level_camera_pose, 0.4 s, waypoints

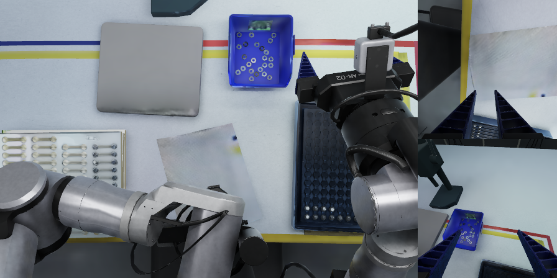R 195 622 153, -13 60 79, 99 1 15, 103. L 5 770 -140, -1 100 -8, -17 8 98, 34. Camera 848, -2 100 2, 100 2 0
R549655288487560579599501515103 L501692215499600492483508598034

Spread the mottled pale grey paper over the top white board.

L503694213500599490476510597034
